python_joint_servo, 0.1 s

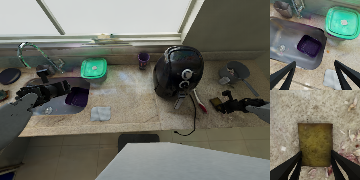R joints -34 -93 83 101 -74 -26 5, 352 -566 16, 26 9 -96, 32 -95 0, 60. L joints -46 63 29 -130 104 36 -54, 412 465 213, 55 17 -82, 29 -96 0, 89. Torso joints -146. Base. Head 0 65. Camera 164 61 736, 41 -2 -91, -1 -100 1
right.servo_j([-0.593, -1.618, 1.443, 1.755, -1.294, -0.453, 0.085])
right.gripper.move(0.060)
left.servo_j([-0.797, 1.093, 0.497, -2.265, 1.812, 0.631, -0.937])
left.gripper.move(0.089)
torso.move(-0.146)
base.move(0.000, 0.000, 0.000)
head.move(0.000, 1.138)

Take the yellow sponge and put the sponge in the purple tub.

right.servo_j([-0.599, -1.673, 1.436, 1.825, -1.309, -0.471, 0.095])
right.gripper.move(0.020)
left.servo_j([-0.802, 1.068, 0.511, -2.280, 1.813, 0.633, -0.873])
